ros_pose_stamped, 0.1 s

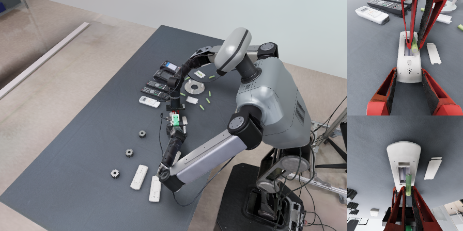R 384 -15 50, -14 24 -96, -87 -49 1, 9. L 370 26 13, 37 -67 -64, -88 -48 0, 49. Camera 25 835 1167, 26 -59 -76, -91 -40 0
right_pose: {position: {x: 0.3839, y: -0.0151, z: 0.0500}, orientation: {x: -0.853, y: 0.502, z: 0.124, w: 0.070}}
right_gripper: {position: 0.0092}
left_pose: {position: {x: 0.3695, y: 0.0258, z: 0.0134}, orientation: {x: 0.780, y: -0.461, z: 0.365, w: 0.215}}
left_gripper: {position: 0.0485}

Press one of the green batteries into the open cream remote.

right_pose: {position: {x: 0.3853, y: -0.0145, z: 0.0471}, orientation: {x: -0.854, y: 0.500, z: 0.122, w: 0.072}}
right_gripper: {position: 0.0002}
left_pose: {position: {x: 0.3695, y: 0.0258, z: 0.0135}, orientation: {x: 0.779, y: -0.461, z: 0.365, w: 0.215}}
left_gripper: {position: 0.0054}
